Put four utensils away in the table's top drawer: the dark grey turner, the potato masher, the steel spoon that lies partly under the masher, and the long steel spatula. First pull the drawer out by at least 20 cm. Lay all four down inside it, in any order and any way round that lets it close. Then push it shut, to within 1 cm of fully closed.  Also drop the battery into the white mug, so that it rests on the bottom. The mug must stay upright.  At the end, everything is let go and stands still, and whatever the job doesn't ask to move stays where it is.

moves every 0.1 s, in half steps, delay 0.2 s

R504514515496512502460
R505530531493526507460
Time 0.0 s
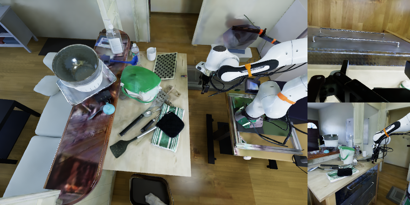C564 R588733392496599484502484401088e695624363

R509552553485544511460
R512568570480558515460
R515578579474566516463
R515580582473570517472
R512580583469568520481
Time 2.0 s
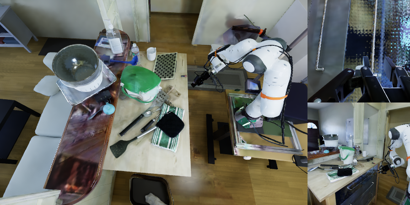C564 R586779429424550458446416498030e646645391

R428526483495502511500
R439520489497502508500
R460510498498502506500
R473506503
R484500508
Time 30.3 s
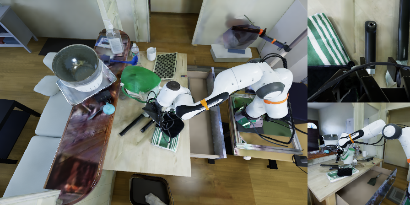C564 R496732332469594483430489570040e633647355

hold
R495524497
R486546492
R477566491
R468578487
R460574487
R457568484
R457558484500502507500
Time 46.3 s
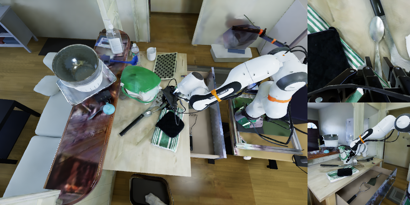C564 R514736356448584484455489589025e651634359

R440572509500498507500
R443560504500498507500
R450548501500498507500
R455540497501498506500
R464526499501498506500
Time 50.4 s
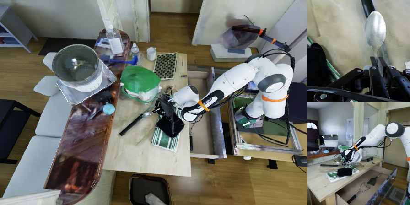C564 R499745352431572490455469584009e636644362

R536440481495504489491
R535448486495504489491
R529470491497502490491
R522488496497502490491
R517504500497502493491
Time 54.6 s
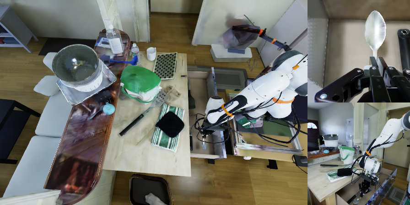C564 R597784313494583445400498508009e659630350

R464564492508500506491
R469542495508500506491
R473526500505500506491
R476518503505500506491
R478516504505500506491
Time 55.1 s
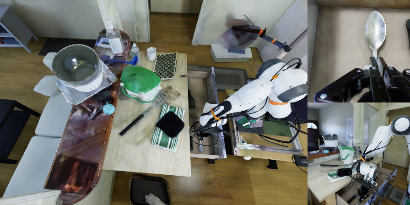C564 R595797312494583445400498508009e645638346

R479516505505500506491
R483516503507500505491
R490514503
R495510504
R498504503
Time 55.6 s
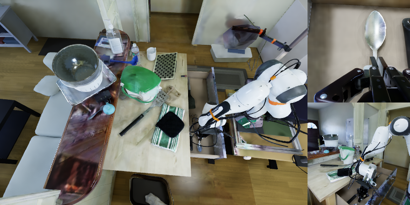C564 R593798312492585447400496508009e644639345

hold
R499496502
R500496500
R501496498
R501496498
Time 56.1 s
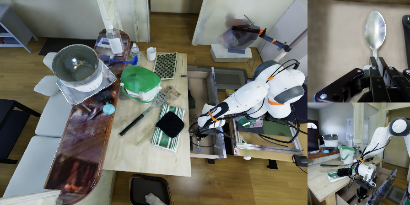C564 R592799312492585448400495508009e643640345

R501496498
R503496500
R503496500
R503496500
R503496500500500500531
R503496500500500500531
R504470515500500500530
R507444532500500500521
R507416542500500500513
R510396549500502500500
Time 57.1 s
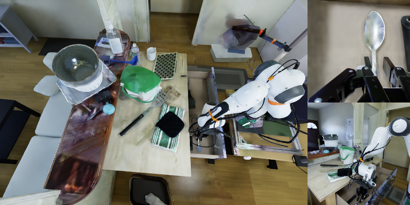C564 R591797313491585448400494507036e646638346

R511368523504502505500
R515348493506502509500
R517332466511504513500
R520322451516504516500
R516322447519506518500
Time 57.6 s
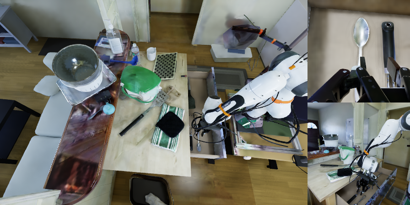C564 R588779317487586451401490507040e661630351

R506324453519508518500
R481344474518514516500
R457366491516518512500
R420402519514524505500
R390432534511528498500
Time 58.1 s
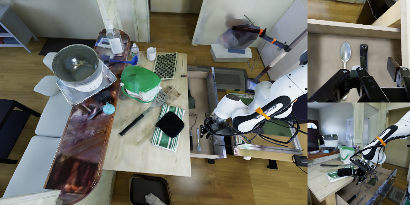C564 R584746306474588461403476508040e691624354

R360464548509530491500
R342490552505530486500
R330510553502532484500
R322522553498532482500
R318526552497532483500
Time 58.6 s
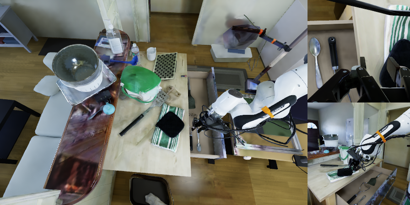C564 R561730315462589474408468525040e688625352

R318526552497532483500
R317524554497532483500
R318524559499532484500
R315524562498532486500
R315526567499534487500
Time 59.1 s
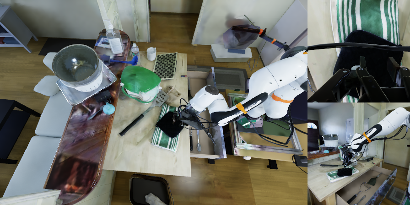C564 R533730324461590480413471541040e665628354

R316528568499534487500
R316528568501534488500
R333530558501530488500
R351530551503528490500
R381532540504522491500
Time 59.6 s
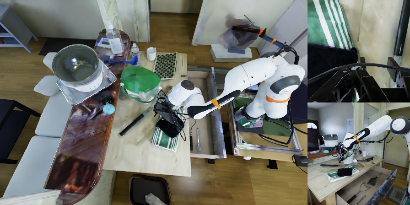C564 R502729336459590486423474558040e643639357

R402532534504518491500
R437530524504514491500
R462530519506510492500
R481528516507506490500
R492528514507504490500
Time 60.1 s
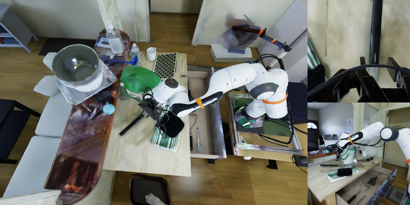C564 R484729341458590489429475566040e629651357

R500528514507504490500
R501528516507504490500
R501526513506504492500
R500518507503502495500
R498510503
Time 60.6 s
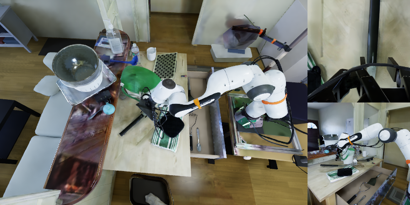C564 R482731342460591491430476567040e626654357

hold
hold
R503496500
R503496500
R504498501
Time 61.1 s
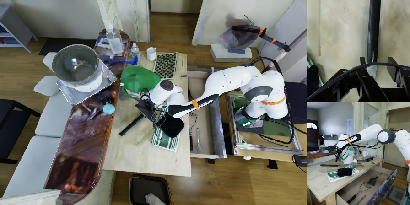C564 R482733342461592492430476567040e625655356

R504498501
R504498501
R504498501
R504498501
R504498501
R495520507
R485542511
R475564514500502500500
R467578516
R459576510
R452568505
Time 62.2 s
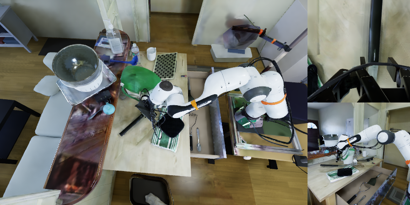C564 R482737344463593493430477567040e624657356

R450558501498500506500
R450552498499500509500
R451546497499500509500
R453546496499500509500
R461532497500500507500
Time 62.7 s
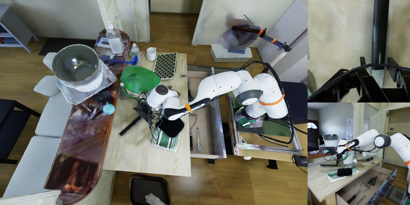C564 R479749345464593493430478568040e619665356

R466520496500500507500
R471510496500498507500
R473504496500498507500
R478502497500498507500
R482504497501498506500
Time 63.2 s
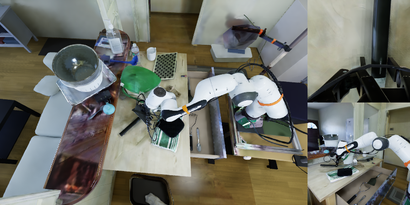C564 R476754344464593493430478568040e616669356

R487506498
R493504500
R496502499
hold
hold
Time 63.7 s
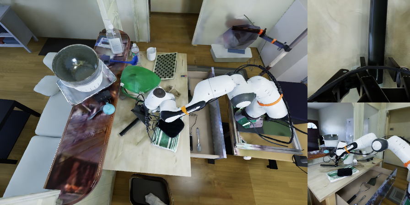C564 R473754344461592493431476568040e615672356

hold
hold
R504500501
R504500501
R504500501
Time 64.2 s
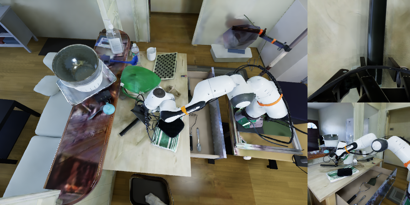C564 R473754344461592493430476568040e615672356

R504500501
R504500501
R504500501500500500460
R504498501500500500460
R504498501500500500463
R504498501500500500472
R507498500497500498474
R509496501495500494474
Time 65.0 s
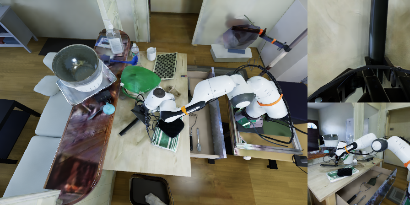C564 R473754344461592493430476568026e615672356

R512494501491500491474
R512492501488500489490
R518490498487500488490
R520488497485500487490
R523486492488500489490
R527482490490500490490
R533468484493500493490
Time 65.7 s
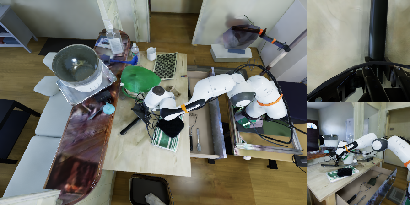C564 R474754345464593490430481569026e615671357

R542454479493500495490
R555434475497500498490
R561420473
R571408472499500502490
R578402470
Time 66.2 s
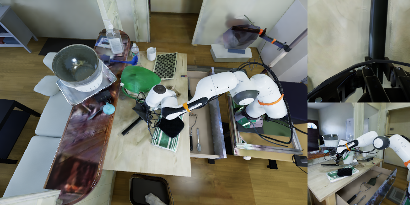C564 R478750344466593489429482568026e618666357

R576414473
R569426476499504502490
R550452484497506500490
R533474489497506500490
R516488494497506500490
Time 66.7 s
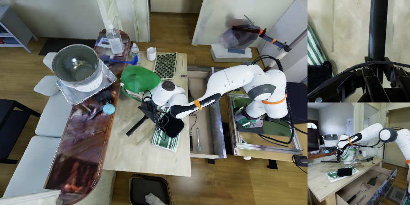C564 R488735339465593489428481566026e627652356

R506494495496506502490
R501492496496506502490
R501488496496506502490
R501486496496506502490
R501488496
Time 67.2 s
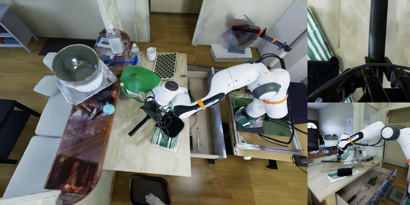C564 R491734339465593490428481567026e630649356

R501492496
R501498496
R500502497
R500504497
hold
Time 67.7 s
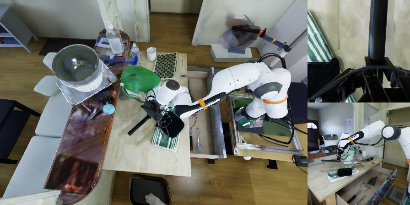C564 R492732339464593489430481569026e631648356

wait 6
R528498505501494498490
R560496509502488497490
R613494517502480497490
R656488525502472494490
R688486536502468494490
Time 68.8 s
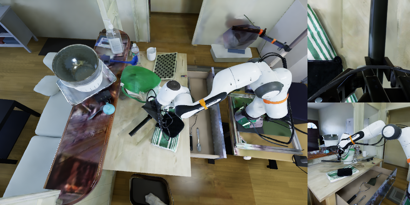C564 R496733338466593488428482567026e636644357

R706486541505464493490
R713490546503464495490
R713494549505462496490
R711500552504462498490
R706504556504462498490
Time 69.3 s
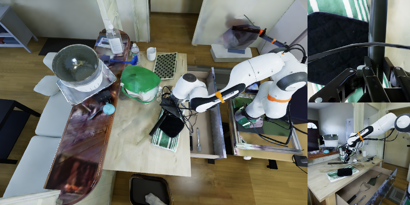C564 R523732344472594482417486553026e654633359

R702506558502462497490
R700508561501462496490
R697508562498460496490
R695506561498460496490
R685520558497462498490
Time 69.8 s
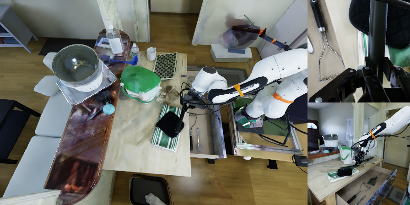C564 R557736354479595477407487534026e678625357

R675534554494464498490
R647566548494468498490
R622592543493472500490
R582624536494480501490
R548646536496486502490
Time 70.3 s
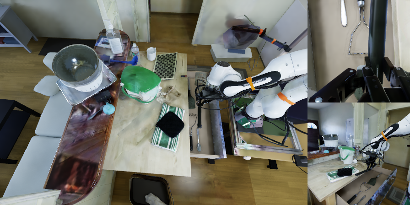C564 R588745366486595472402490515026e696624356

R523664533500490500490
R508674533501492498490
R504672530502492497490
R502666531502492497490
R497644525502492497490
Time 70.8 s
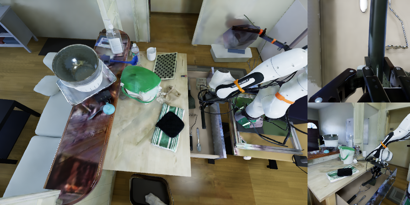C564 R599770371486594469401489511026e683625361

R488624521501492498490
R476596510503492500490
R468576500502492501490
R466548496500494503490
R467528498500494503490
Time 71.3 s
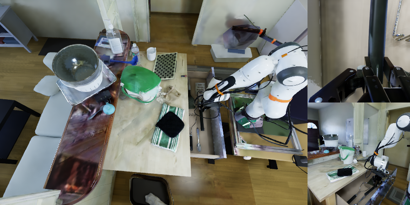C564 R604793374488595470401491511026e657631364

R470512504500494503490
R472504505499494504490
R476502503499494504490
R478502504499494504490
R482504502
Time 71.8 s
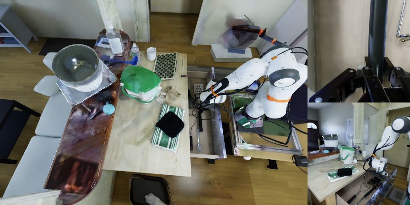C564 R602798374489595470401491510026e650634365

R487504501
R494504498
hold
hold
R501498496
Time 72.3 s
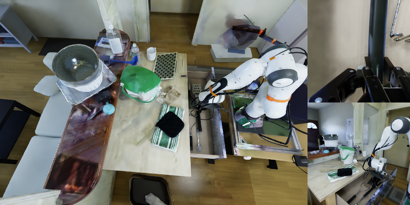C564 R600798374488595470401490508026e649635365

R501496496
R500496497
R500496497
R500496497
R501496498
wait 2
R500496500500500500515
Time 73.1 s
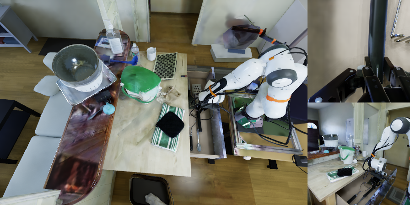C564 R600799374488595470401490508026e648635365

R500496500500500500515
R504470508500500500515
R507444517500500500508
R515416530500502497500
R525396540496502495500
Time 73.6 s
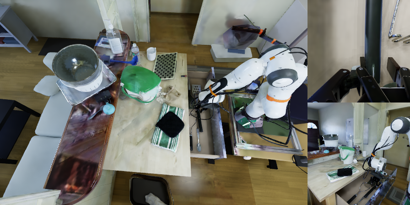C564 R598796375488594469401489507041e652634366

R533372550491502491500
R537358561490502490500
R545348571488504489500
R547346578488504486500
R564366580488504489500
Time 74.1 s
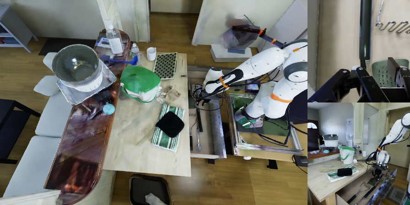C564 R600778384491593465400492505040e669627366

R576390583491504491500
R607432584493504495500
R633462582495502497500
R652488579494500501500
R663502574495498504500
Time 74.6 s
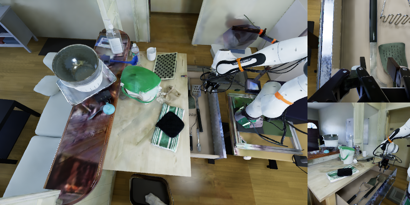C564 R613755400492591458400495508040e691624364

R667510570495498507500
R666510567497498508500
R645524555497498508500
R627538546497498508500
R595570526498496506500
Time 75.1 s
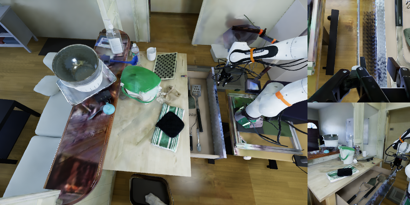C564 R645754417486588455401489509040e701625363

R572598512
R548626502501496498500
R528646495501496498500
R516650492502498497500
R517650493505496493500
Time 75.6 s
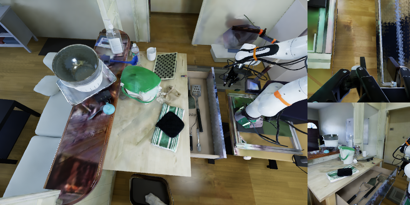C564 R656764418479586453402481509040e699625367

R516636499504496491500
R515622503505494489500
R501592508505494489500
R487566518506494492500
R484542523506496492500
